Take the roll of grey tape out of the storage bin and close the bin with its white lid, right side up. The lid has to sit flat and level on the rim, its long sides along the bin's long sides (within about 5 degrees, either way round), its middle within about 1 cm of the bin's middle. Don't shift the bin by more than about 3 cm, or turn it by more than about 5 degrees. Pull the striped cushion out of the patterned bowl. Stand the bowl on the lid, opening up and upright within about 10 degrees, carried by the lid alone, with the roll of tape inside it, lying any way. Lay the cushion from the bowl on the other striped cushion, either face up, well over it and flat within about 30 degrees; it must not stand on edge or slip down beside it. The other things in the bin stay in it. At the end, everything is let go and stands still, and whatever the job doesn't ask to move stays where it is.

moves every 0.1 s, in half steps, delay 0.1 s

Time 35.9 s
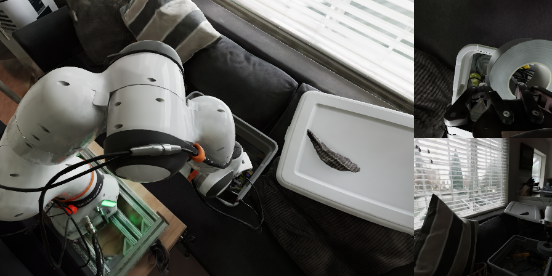C563 R518734314501600500411501546041e478569297

R515452417
R512454431
R518454425
R521456423
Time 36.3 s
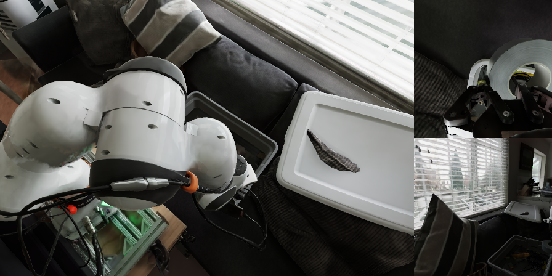C563 R521733303501600500411501546041e477568288

R525458418500494502490
R522460434
R526464432
R530468430
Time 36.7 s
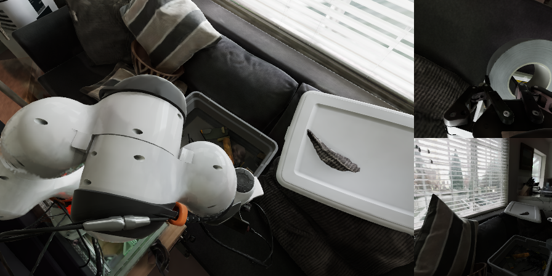C563 R525732291501600500411501545041e475568279

R536472427
R531476442
R537482443
R541486443
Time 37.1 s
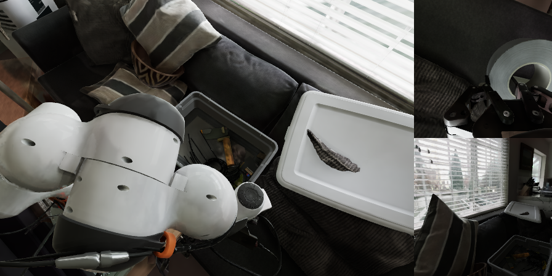C563 R530731280501600499411502545041e474569271

R550486438
R542484449
R547486446
R549488444
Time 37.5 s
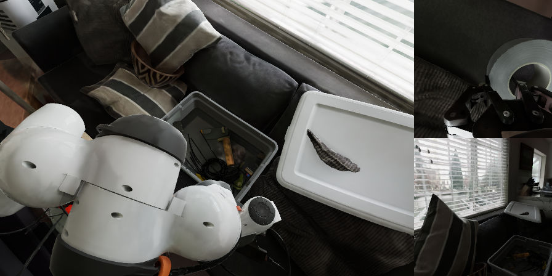C563 R535731272501600498411502545041e473572266

R554490436
R544488452
R544500454
R544514456504498504490
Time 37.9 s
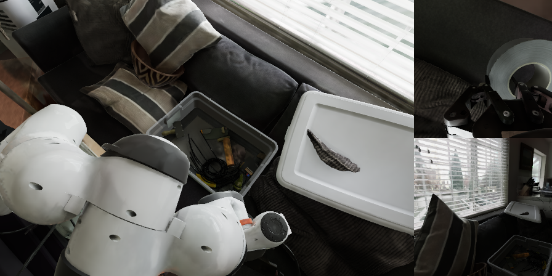C563 R543733261501600498411502545041e474578261

R539516461506498505490
R537536471506498503490
R530552476506498503490
R526554482506498503490
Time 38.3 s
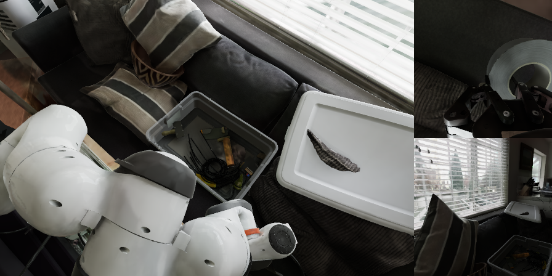C563 R548740255501600497411502545041e475586258

R519564488506498503490
R515568491
R514572495
R516552497
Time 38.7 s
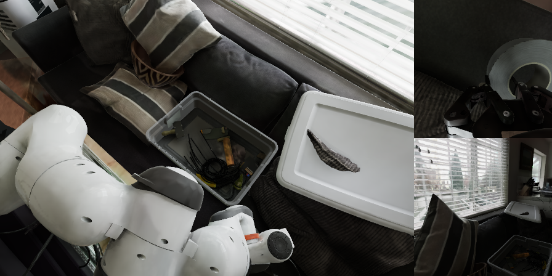C563 R548753253500600499411500545041e477597257

R520548498
R522538498
R522532498
R522526498
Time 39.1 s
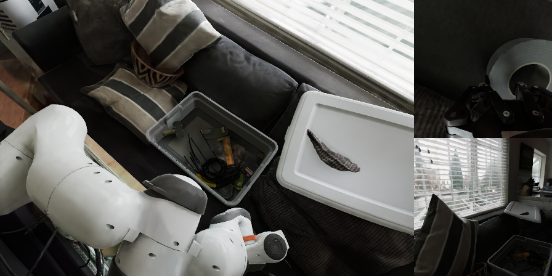C563 R548764253499600499411499545041e479608257

R520520498
R520512498
R520504498
R518498498
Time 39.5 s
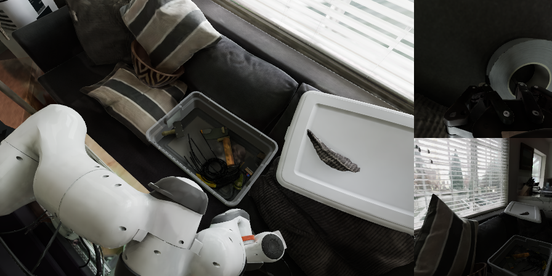C563 R548770253499600499410500544041e479614258

R518498500
R518504500
R518510500
R518510500
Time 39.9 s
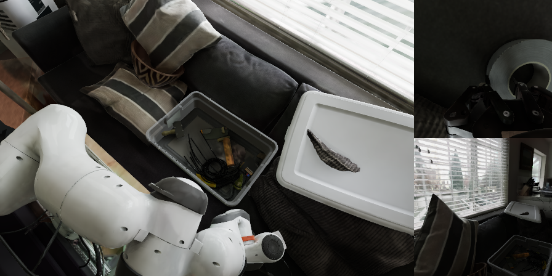C563 R548771253499600499410500544041e479615258

R518510500
R516510499
R516510499
R516510499
R516510499
R516510499
R516510499
R516510499
R516510499
R516510499
R516510499
R516510499
R516510499
R516510499502498498526
R516510499502498498526
R516510499502498498526
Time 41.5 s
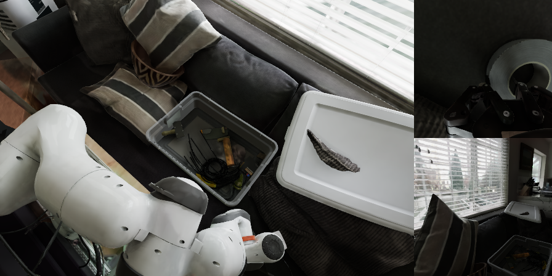C563 R549771253499600499410500544044e479616258

R512508501502498500519
R508502501502500500511
R504494500
R500490500
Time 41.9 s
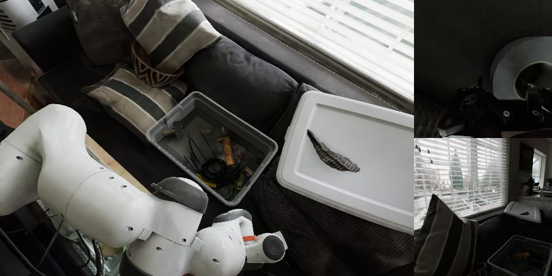C563 R551773253500600500410501544067e479619259

R496490500
R492492499
R492492499
R492492499
R492492501
R492492501
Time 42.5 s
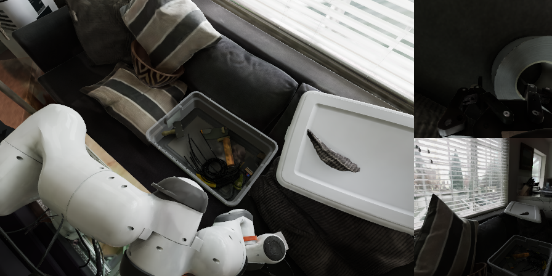C563 R551773253501600500410501544067e479619259

R492478503
R492464505
R491426507
R491392511
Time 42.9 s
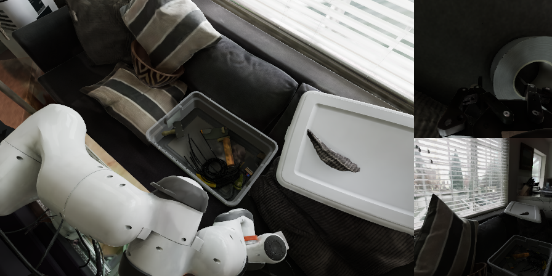C563 R551771253500600500410500544067e479615259

R484364519498500502500
R476348526496502502500
R456348544488502505500
R441354559481502506500
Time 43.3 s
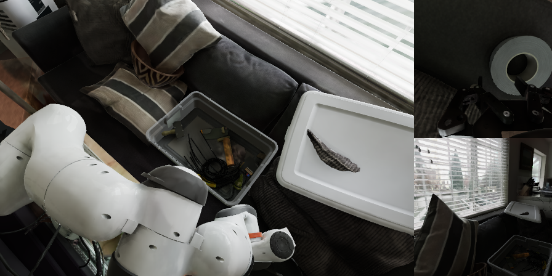C563 R551754254500600498409501542067e480599261

R425366576471500508500
R418374587465498507500
R416380591461496507500
R414382593459496507500
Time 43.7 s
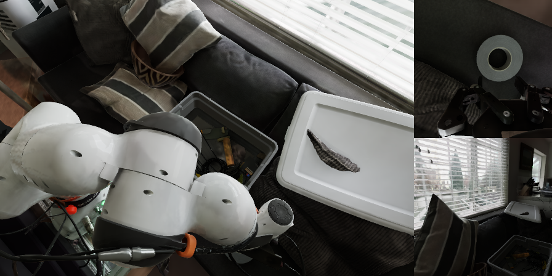C563 R544737263496599488409501541067e480580273

R414382587459496507500
R417382583457496504500
R427388580460494501500
R435392579462494499500
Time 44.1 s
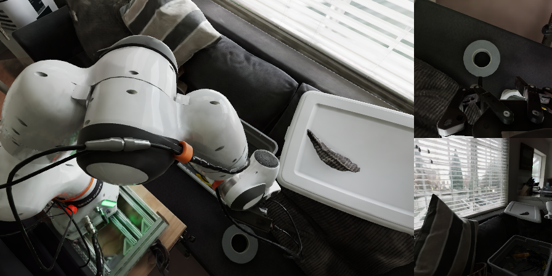C563 R531720279491594466408505538067e473562297

R455408576469492489500
R474422574474490480500
R500442572481488466500
R518458574485486459500
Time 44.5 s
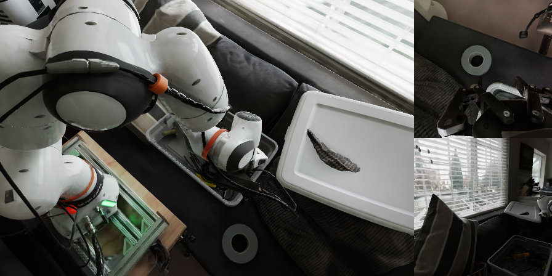C563 R524707293496587451407514533067e463552310

R532470575492484453500
R543480582496482448500
R549486587501482446495
R548488590503482446495
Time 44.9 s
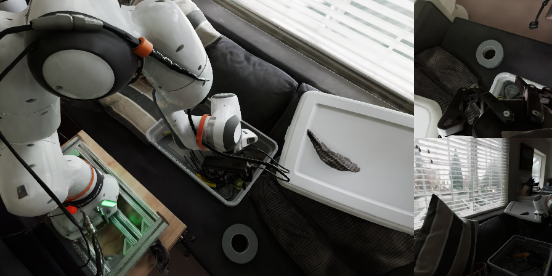C563 R527701303519582446410536524067e457549318

R550488595505480446495
R550490597505480446500
R550494595503480446500
R552496593500480448500
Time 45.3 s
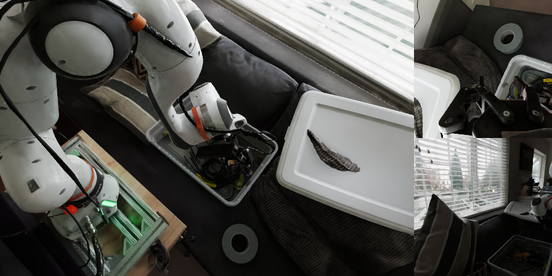C563 R532697316544574449421559517061e453549325

R556500595501480446500
R562502600501478446500
R563504604501478446500
R561506606503478446500
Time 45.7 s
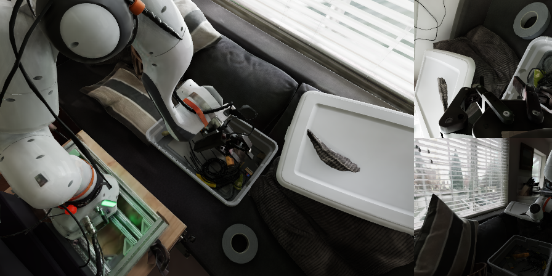C563 R536694326563561451436576511061e450551333

R561510604502478448495
R562514602504476448495
R565520586504478448500
R568524574507480446500
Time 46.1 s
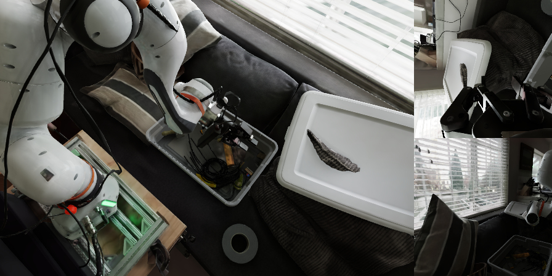C563 R544690339582538457460592504056e448558343

R574532555509482447500
R579540543509484447500
R579544533510484449500
R576546527510484455500
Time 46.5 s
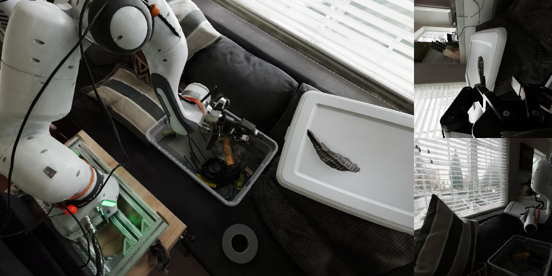C563 R552688343591514460487599504056e450569352

R566546528509484463500
R558544527509486469500
R552540529508486475500
R544538528508486479500
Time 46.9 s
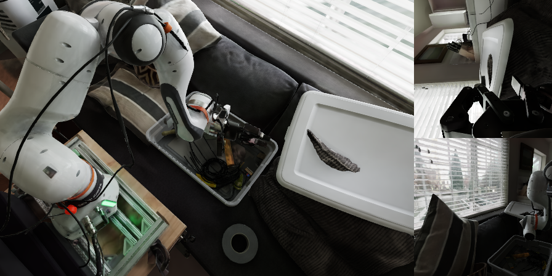C563 R560690342593496462506600506056e453582357

R538538525506486480500
R534538523506488482500
R528538524505488488500
R526538522505488488500
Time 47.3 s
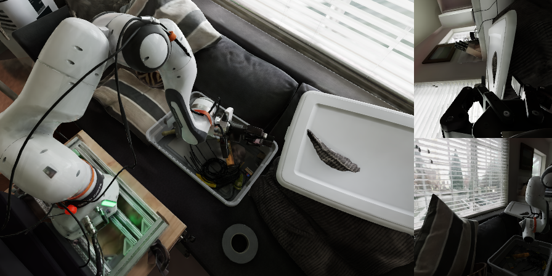C563 R564690343592487464516598507056e454589359

R526538520507490489500
R525536518507490491500
R519538518507490493500
R515538515506492497500
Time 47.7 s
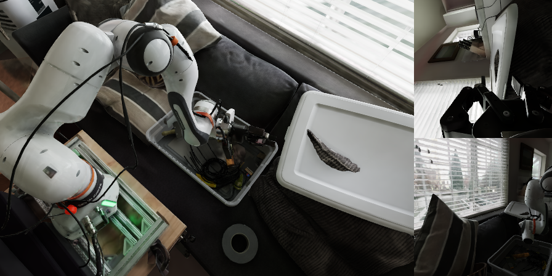C563 R566690343592482465522597508056e455593359

R511538515506492499500
R509538515506492501500
R509536513504492500500
R507534513504494500500
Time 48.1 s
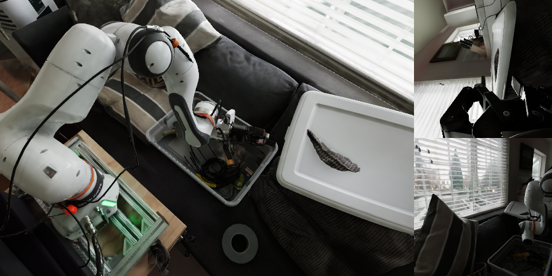C563 R567691344592481466523597509056e455596360

R507528511502494502500
R505518508
R504508504
hold
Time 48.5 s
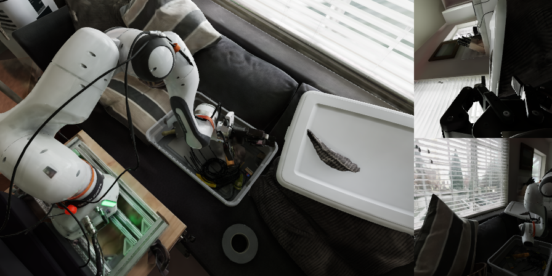C563 R567695345593481468523597510056e455599360

hold
R500496498
R498496498
R498496498
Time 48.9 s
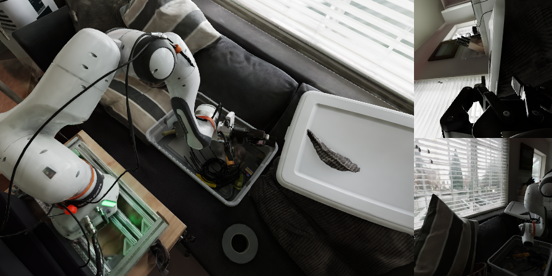C563 R568696345593481469523597511056e456599359

R498496500
R498496500
R498496498
R496498498
R496498496
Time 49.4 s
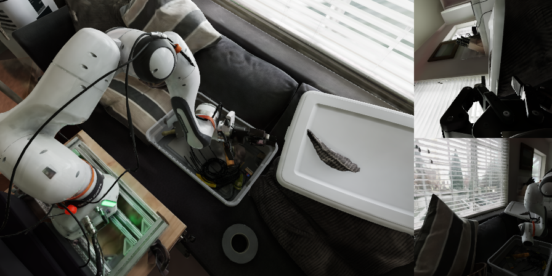C563 R568695346593482468523597512056e456599359

R496500498
hold
hold
hold
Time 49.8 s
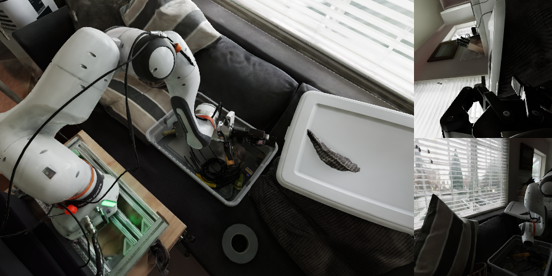C563 R568695345593483468522597511056e456598359

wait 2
R506498499
R512496497
R533492489
R554490481
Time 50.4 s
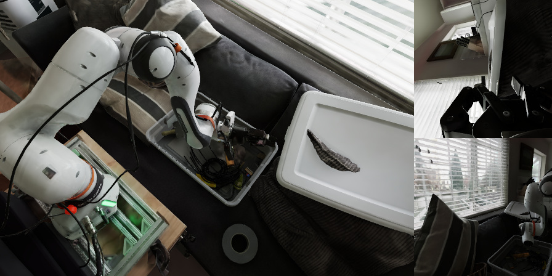C563 R568695345593483468522597511056e457598359

R577486472
R593484468
R580488477
R561494485
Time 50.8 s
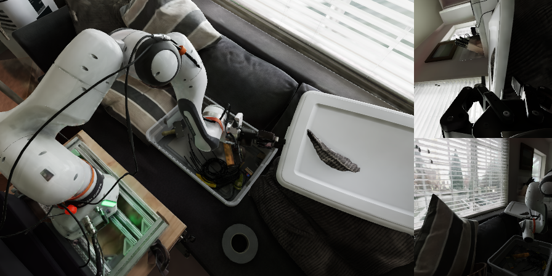C563 R577692341593483468521597511056e460598356

R543500496
R526504506498496498460
R517508512498496498460
R513508511498496498460
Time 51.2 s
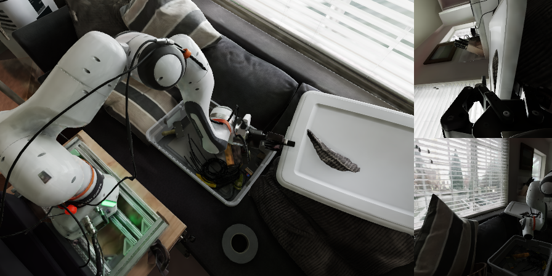C563 R583691338593484467521597511049e463598353

R511508509498498498460
R511508509498498498465
R511508509498498496475
R509506507498498496483
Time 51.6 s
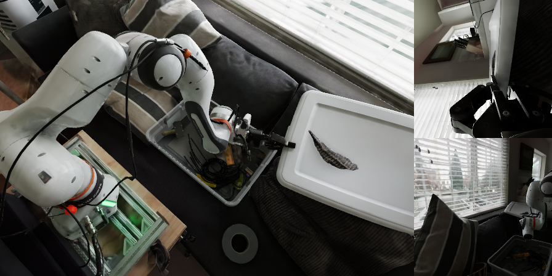C563 R583691339593484467520597511018e463598353

R507506507498498496483
R505506506498498498483
R501504506
R497504506
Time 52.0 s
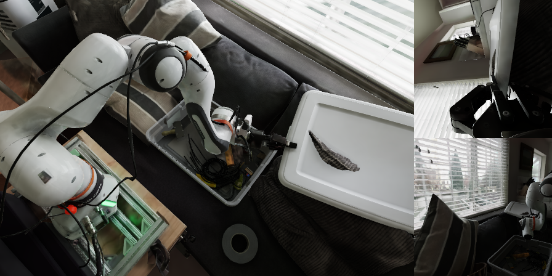C563 R584692339593483468522597511018e463600354

R495502506
R494502505
R491488507
R490474505496500500490
